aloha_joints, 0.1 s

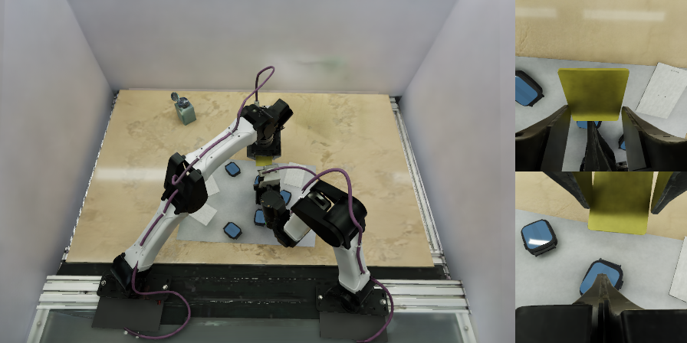R joints 49 117 34 70 33 9, 351 -34 35, 94 26 -21, 26 -97 -3, 0. L joints -41 146 146 -71 -15 -43, 418 -36 89, 39 -2 -92, 6 -100 4, 53. Camera -156 -34 966, 50 1 -86, 6 -100 2
[-0.721, 2.547, 2.547, -1.240, -0.257, -0.745, 0.61, 0.857, 2.041, 0.592, 1.221, 0.580, 0.149, 0.00]

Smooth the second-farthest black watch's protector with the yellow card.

[-0.721, 2.547, 2.547, -1.240, -0.257, -0.745, 0.14, 0.837, 2.015, 0.596, 1.223, 0.558, 0.114, 0.00]
